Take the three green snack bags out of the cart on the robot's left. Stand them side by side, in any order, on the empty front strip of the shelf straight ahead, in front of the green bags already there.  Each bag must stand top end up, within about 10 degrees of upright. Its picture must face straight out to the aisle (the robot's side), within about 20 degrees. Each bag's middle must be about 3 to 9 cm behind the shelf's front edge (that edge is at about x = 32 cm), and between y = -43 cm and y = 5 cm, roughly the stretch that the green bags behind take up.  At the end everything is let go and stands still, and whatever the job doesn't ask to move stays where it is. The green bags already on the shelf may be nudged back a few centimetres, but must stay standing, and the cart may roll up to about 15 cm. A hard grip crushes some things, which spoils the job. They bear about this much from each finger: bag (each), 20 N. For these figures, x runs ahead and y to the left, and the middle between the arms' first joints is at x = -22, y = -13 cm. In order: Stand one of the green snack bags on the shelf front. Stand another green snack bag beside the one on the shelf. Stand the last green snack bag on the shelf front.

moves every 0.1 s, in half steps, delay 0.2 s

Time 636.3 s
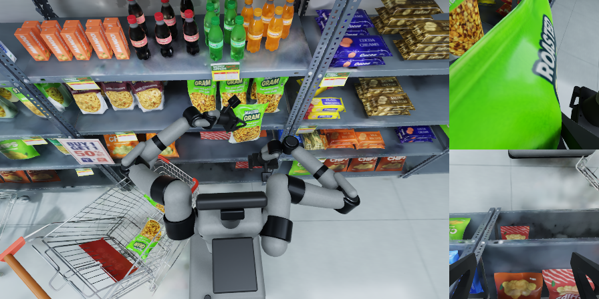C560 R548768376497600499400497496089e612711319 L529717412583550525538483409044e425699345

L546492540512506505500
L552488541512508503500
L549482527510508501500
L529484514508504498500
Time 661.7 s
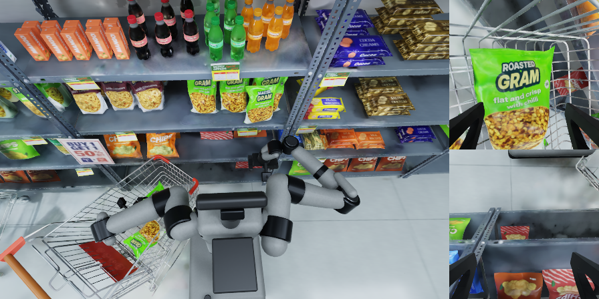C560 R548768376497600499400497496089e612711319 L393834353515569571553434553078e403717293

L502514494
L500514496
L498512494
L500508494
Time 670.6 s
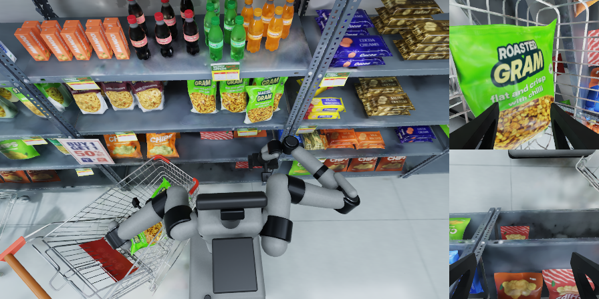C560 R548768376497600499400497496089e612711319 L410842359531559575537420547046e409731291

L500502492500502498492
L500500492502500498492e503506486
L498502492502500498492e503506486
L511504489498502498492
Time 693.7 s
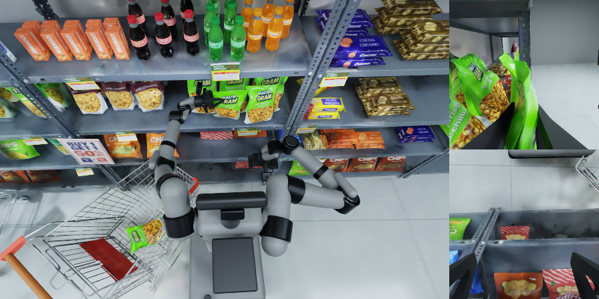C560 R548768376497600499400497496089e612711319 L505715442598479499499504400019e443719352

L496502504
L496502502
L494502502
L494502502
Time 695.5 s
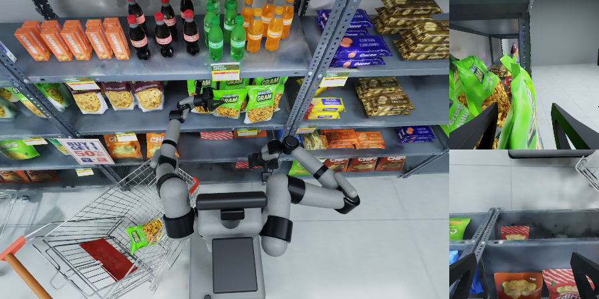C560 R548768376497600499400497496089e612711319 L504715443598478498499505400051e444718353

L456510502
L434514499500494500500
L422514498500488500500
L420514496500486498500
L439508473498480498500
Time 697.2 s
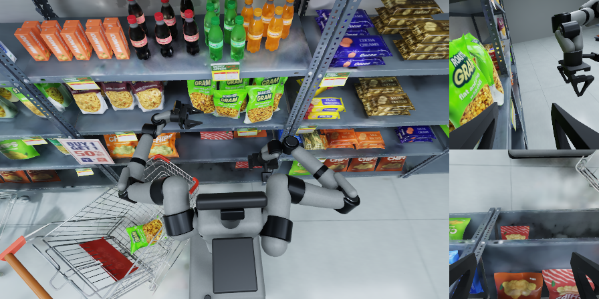C560 R548768376497600499400497496089e612711319 L479721413599502489489520403051e415719328

L477520433513516519500e468464466
L477522433511516519500e468458466
L477524433509516518500
L480520431511516517500
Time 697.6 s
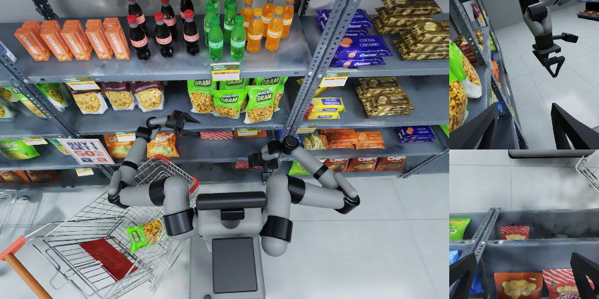C560 R548768376497600499400497496089e612711319 L475725401597517480477526406051e409714322

L478526427509514518500
L482518455503508512500
L482514459505508512500
L481518443511512515500e483446471
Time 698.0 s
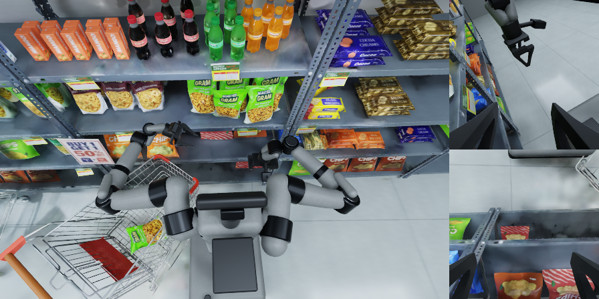C560 R548768376497600499400497496089e612711319 L472729388592528473465528411051e404706315

L476526429513512519500e482428465
L482518455507506514500
L484516455505506512500
L483522441509510515500
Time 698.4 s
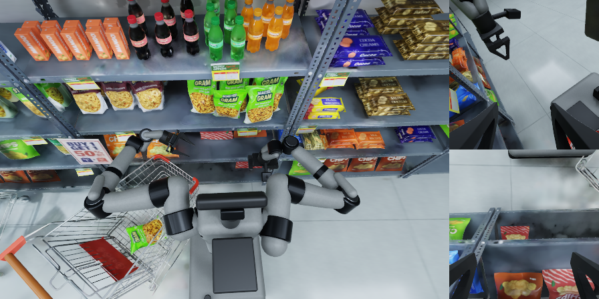C560 R548768376497600499400497496089e612711319 L468732378586540469456532416051e401696310

L476528431511512519500
L482520453505506512500
L482520453505506512500
L479524441511508517500
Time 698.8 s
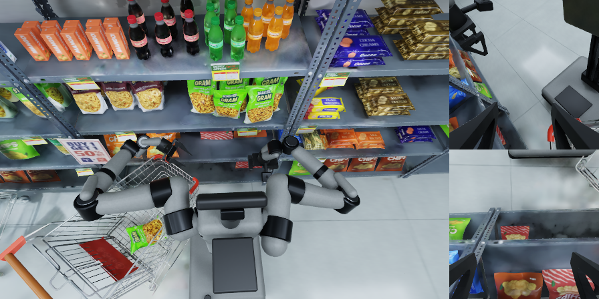C560 R548768376497600499400497496089e612711319 L464735367580550467447533422051e401684305

L474528431511510519500
L480518455507506512500
L482516457507506512500
L479520445511508515500
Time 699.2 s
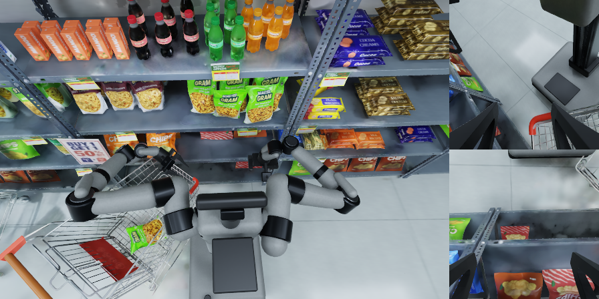C560 R548768376497600499400497496089e612711319 L460740356572561467439533428051e403672302

L471524434513510519500
L478512459509506513500
L478512461509506511500
L475520451513508515500
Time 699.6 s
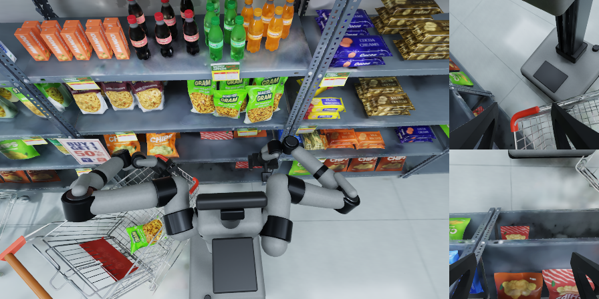C560 R548768376497600499400497496089e612711319 L456745345563571468431531434051e406662298

L467524438515510519500
L480510467511506511500
L475514471509506511500
L468524458513510513500
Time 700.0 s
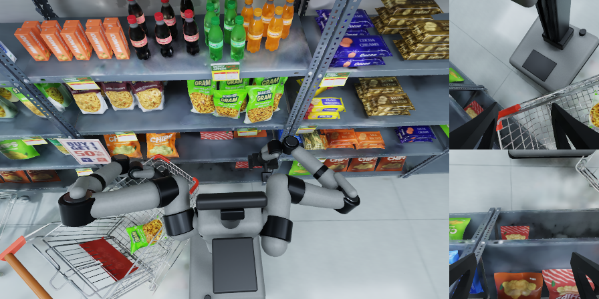C560 R548768376497600499400497496089e612711319 L450749335554579471425530441051e410655293

L463530448515510517500
L477514475511506511500e510494464
L475516479510508509500e506502468
L463530474515514513500
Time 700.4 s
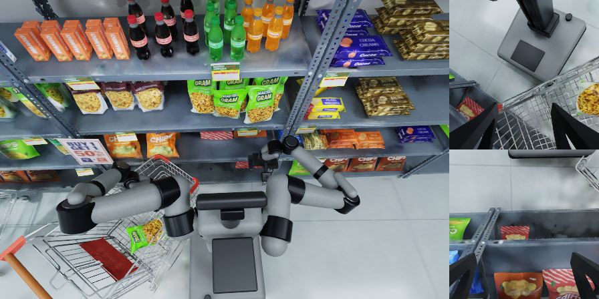C560 R548768376497600499400497496089e612711319 L444754326545586475419528448051e413652288

L458538464515514513500
L473522479510508509500
L473524483508508508500
L463538478510514509500
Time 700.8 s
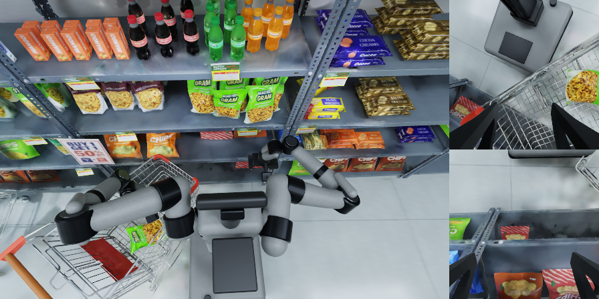C560 R548768376497600499400497496089e612711319 L437761320535591478412524459051e414652283

L458546470510518509500e495518488
L473530485508510506500e495516488
L476532497506512504500
L464544498508520504500
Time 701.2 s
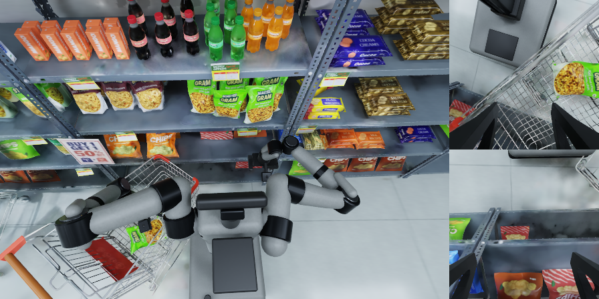C560 R548768376497600499400497496089e612711319 L429768314528594479407520468051e414654282

L459558480504522504500
L481540483500512502500
L483542489498514502500
L473554489500520502500
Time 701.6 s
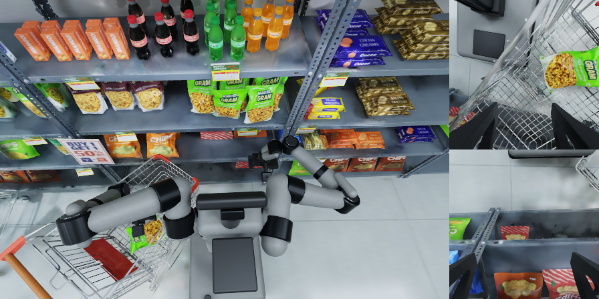C560 R548768376497600499400497496089e612711319 L421777312521596480403517481051e411659285

L467564484498522502500
L485544485496514500500
L489546489496514498500
L478558491496520498500
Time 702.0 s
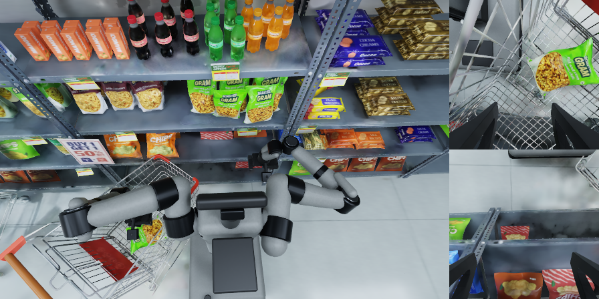C560 R548768376497600499400497496089e612711319 L415787310516596476401515494051e408665290

L473568489494522500500
L488546497498516498500
L488546497496516498500
L478558493494520500500
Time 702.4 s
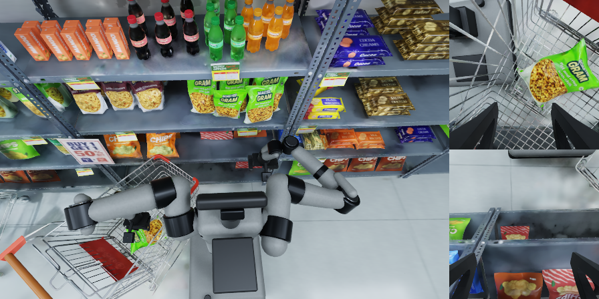C560 R548768376497600499400497496089e612711319 L410797308512595472401515507051e405674295

L478570493492522500500
L496548492494514496500
L494550496494514496500
L482560491492520498500
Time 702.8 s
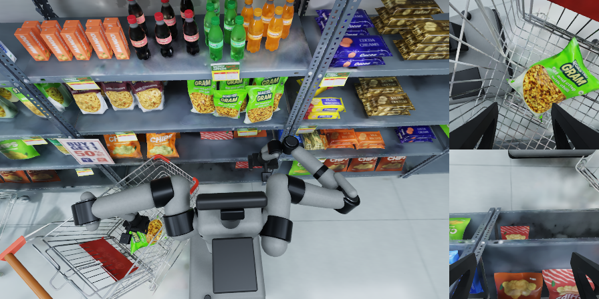C560 R548768376497600499400497496089e612711319 L405808306508594466403515519051e403684300

L484566493492522498500
L501550490492514496500
L507540490496506498500
L507534486
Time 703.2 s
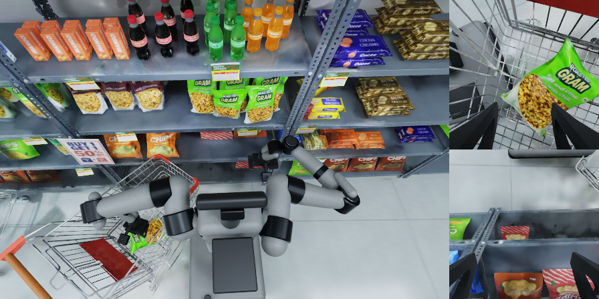C560 R548768376497600499400497496089e612711319 L401819305504592461407517531051e402694303

L509530484
L507526490
L504522496
L504520498
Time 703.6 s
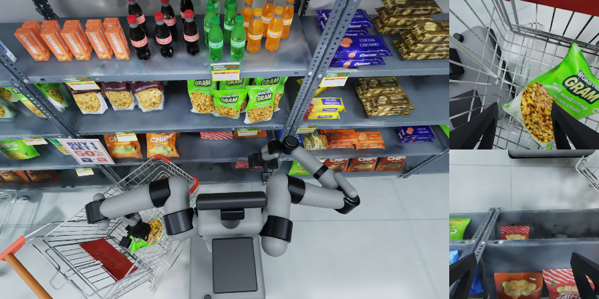C560 R548768376497600499400497496089e612711319 L402824302504591459407518531051e403699304

L504516498
L502514498
L502512500
L502512500e507506516
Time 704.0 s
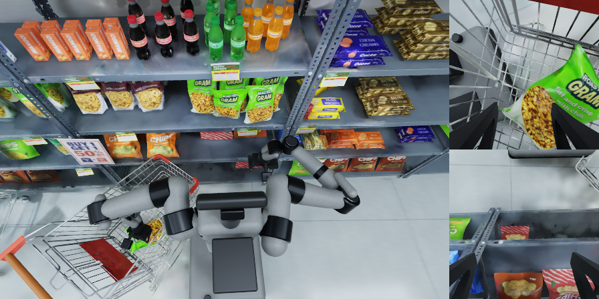C560 R548768376497600499400497496089e612711319 L402826300504591459407518531051e403702304

L504514500e509506518
L504510508
L505506518
L506504506
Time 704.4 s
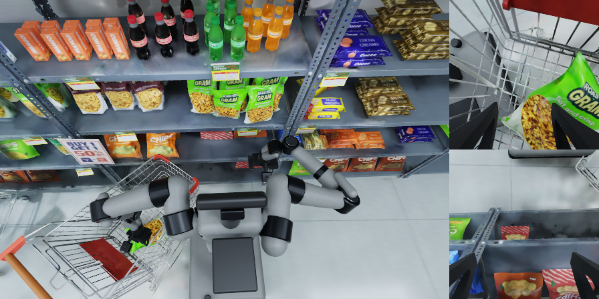C560 R548768376497600499400497496089e612711319 L402828299503591459407518532051e404702306

L502502502
L504502502
L504502504
L502502502
hold
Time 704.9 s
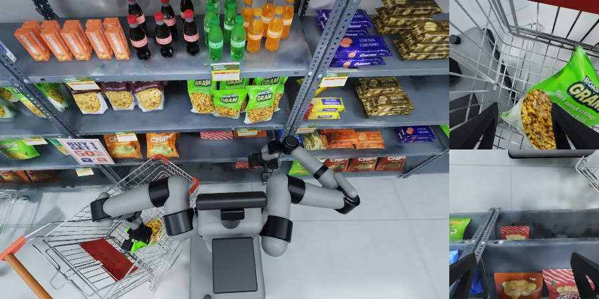C560 R548768376497600499400497496089e612711319 L402828300503591460407518532051e404703306

hold
hold
L487520487499510510495
L471540472501520520495
L470548462499526524492
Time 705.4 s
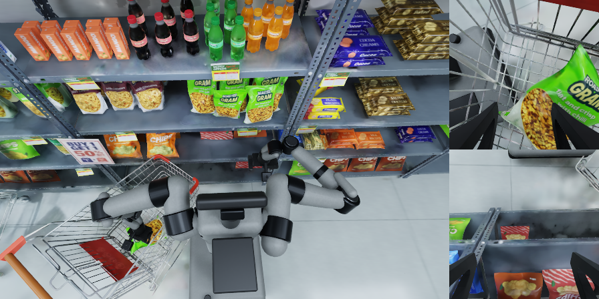C560 R548768376497600499400497496089e612711319 L401830300500592461407514534049e404704306

L472548454497528524492
L470548456497528524492e521546519
L470548456497526524492e525548521
L483556481499514514492
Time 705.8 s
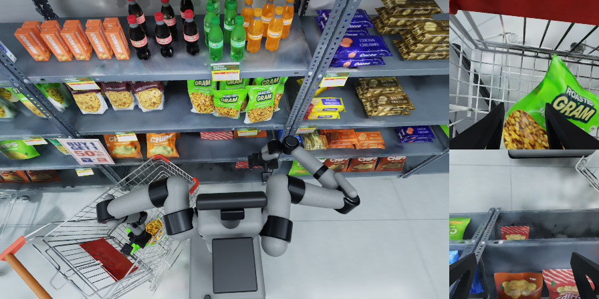C560 R548768376497600499400497496089e612711319 L393840292475590463414498552036e407712307

L500568496502504502492
L509564486500502498492
L511562479496502496492
L509570490498500496492e557576519
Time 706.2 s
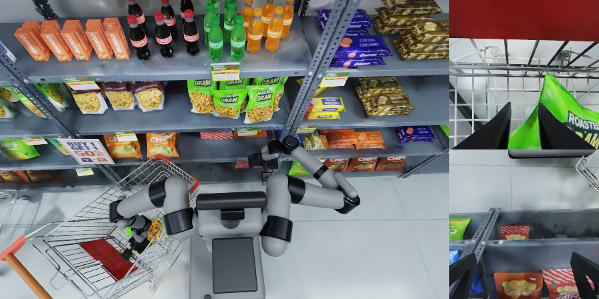C560 R548768376497600499400497496089e612711319 L390851289467588465418491557022e413724310

L509558511502500500492e555562523
L521540519502500500494
L520518531504500500495
L508502538506500502495
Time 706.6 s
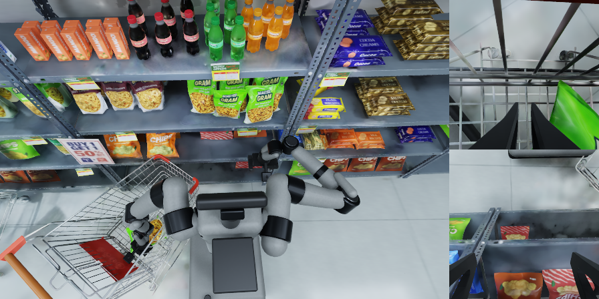C560 R548768376497600499400497496089e612711319 L390862290466588466418490557009e420734313

L503498550510502505500
L503498552514502505500e509488526
L504498542512500503500e511490527
L502500532508500502500
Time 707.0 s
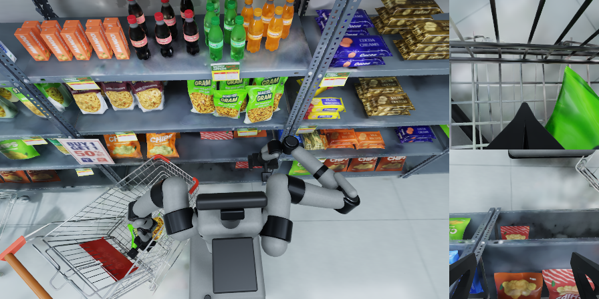C560 R548768376497600499400497496089e612711319 L392862297463588471419485557000e422735315

L505500528506502500500
L505500522506502500500
L507500520
L505500516504500500500e513498517
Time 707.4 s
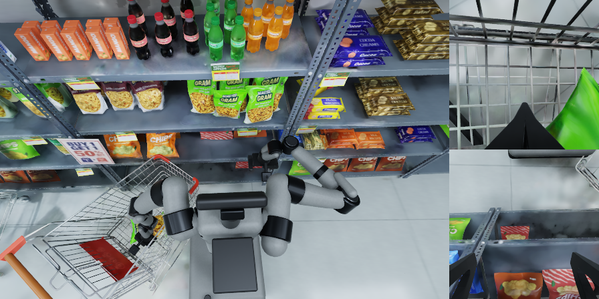C560 R548768376497600499400497496089e612711319 L391862302461589475420481556000e424734318

L503500516504500500500e513498517
L503502522504502502500
L501500520506502502500
L503500516
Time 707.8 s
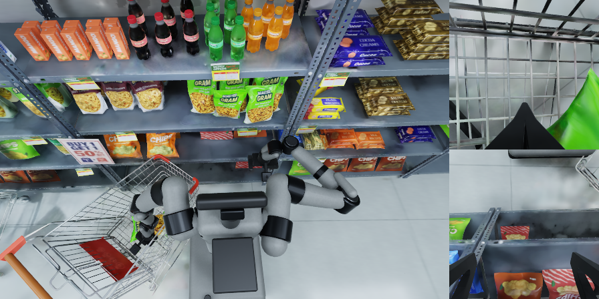C560 R548768376497600499400497496089e612711319 L392862304461589477420479556000e425733320

L503500512
L504500508
L504500506
L504500504
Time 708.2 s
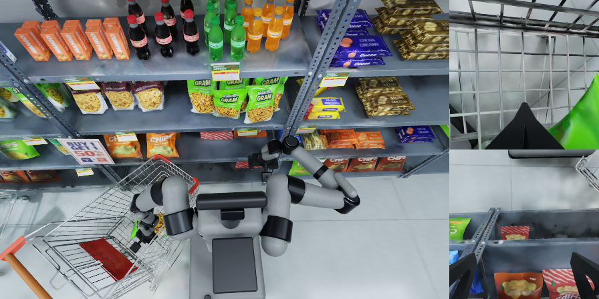C560 R548768376497600499400497496089e612711319 L391862306460589478420478556000e425733320

L504500504
L504500504
L504500504
hold
hold
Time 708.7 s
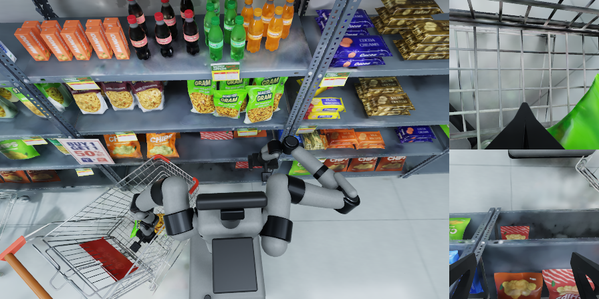C560 R548768376497600499400497496089e612711319 L392862306460589479420478556000e425733320

hold
hold
L515504491502504492500
L527508481503506484500
L532508472503508480500
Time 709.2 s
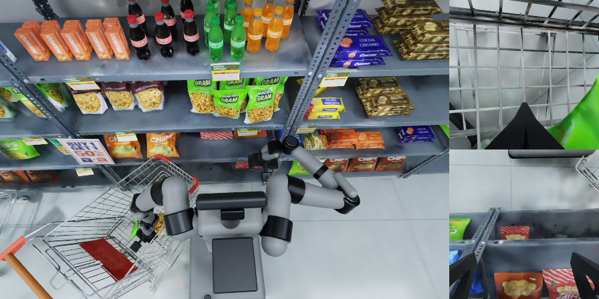C560 R548768376497600499400497496089e612711319 L393862307462590480420478556000e424733320

L530506468501508480500
L545502478501508476500
L554496493503510474500
L546494500503510478500e503488512
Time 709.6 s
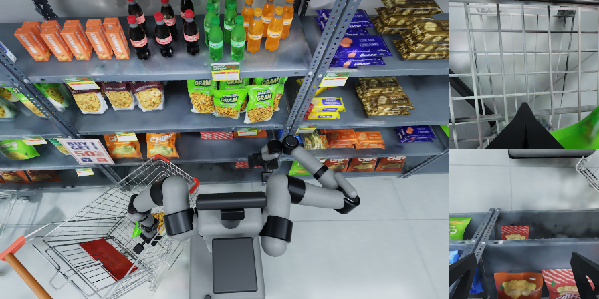C560 R548768376497600499400497496089e612711319 L403864304476596485420489559000e423731319

L515494521507510488500e509492516
L496498544512510495500
L497498558516508499500
L494496546514506505500
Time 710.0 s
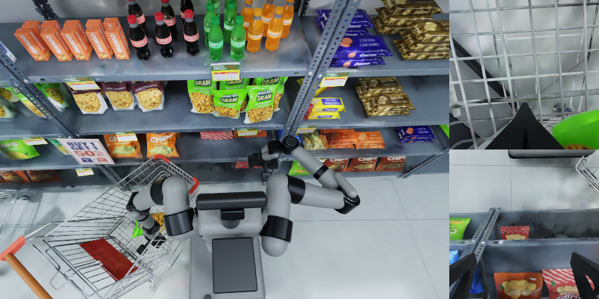C560 R548768376497600499400497496089e612711319 L410863308487599491424495564000e423729320

L496496542514506507500
L501498526508504502500
L499498520506502502500
L499500518506502504500
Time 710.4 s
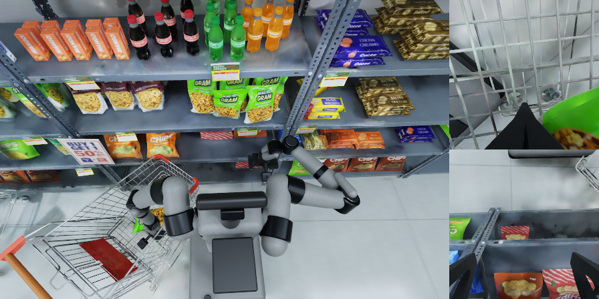C560 R548768376497600499400497496089e612711319 L409863316484599499425488565000e423728321

L497498522506502504500
L499498518504502504500
L497498514
L497500510504502504500
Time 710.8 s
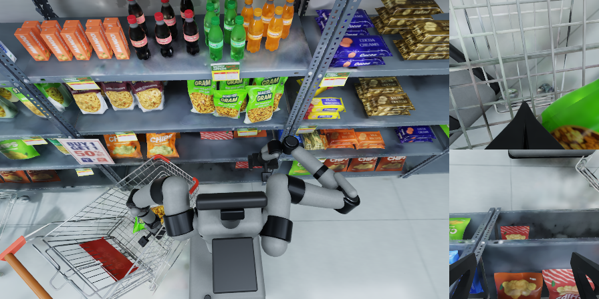C560 R548768376497600499400497496089e612711319 L409862319482598503426485565000e423728322

L495500510
L495498510e508500508
L495498510502500502500
L495500510
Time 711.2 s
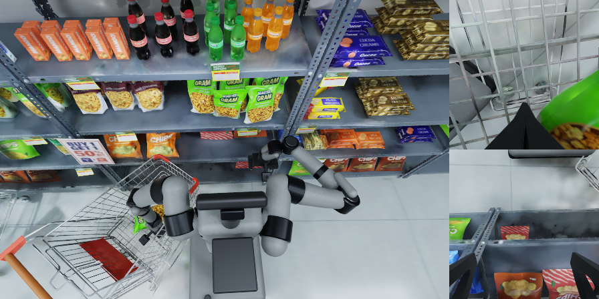C560 R548768376497600499400497496089e612711319 L410862321481598504427483566000e423727323

L494500504
L492498502
L492498500
L492500500
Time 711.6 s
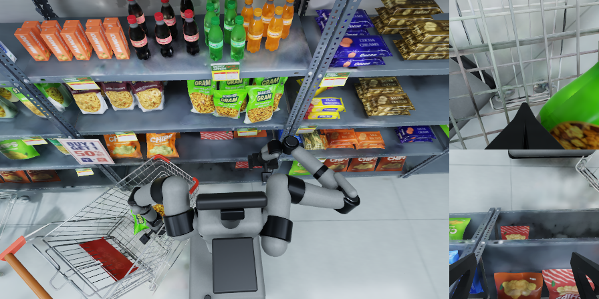C560 R548768376497600499400497496089e612711319 L410862322481598504427483566000e424727324

L492500500
L494500500
hold
hold
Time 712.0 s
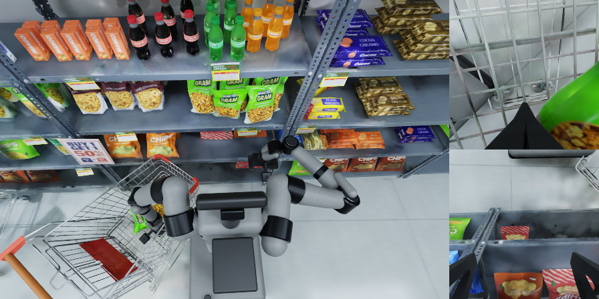C560 R548768376497600499400497496089e612711319 L410862323481598505427482565000e424727324

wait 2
L503498522506502504500
L504494540510502507500
L505494550512502505500
L502494538508500502500
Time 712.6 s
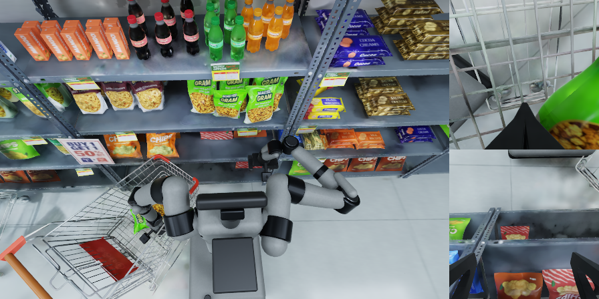C560 R548768376497600499400497496089e612711319 L410862325478597508428478565000e424727324

L501496528506500502500
L505496526506500502500
L504496530506500502500
L504496530506500502500
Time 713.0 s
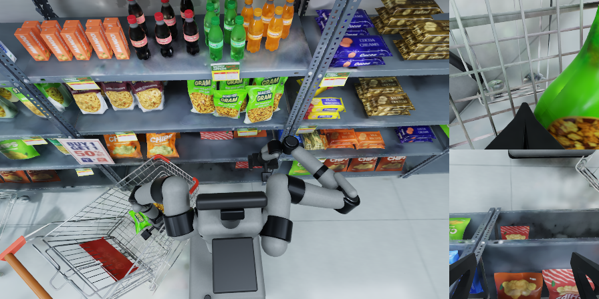C560 R548768376497600499400497496089e612711319 L410862330477596513429474565000e425727325

L505498524
L505498518502500502500
L505498516
L503498516504498500500
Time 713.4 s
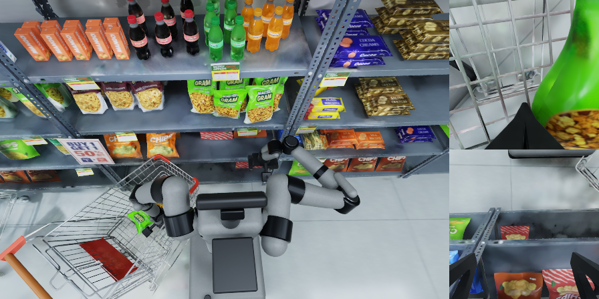C560 R548768376497600499400497496089e612711319 L411861334475596515429472565000e425726326

L503498516
L503498516504500502500
L503498512
L503498510
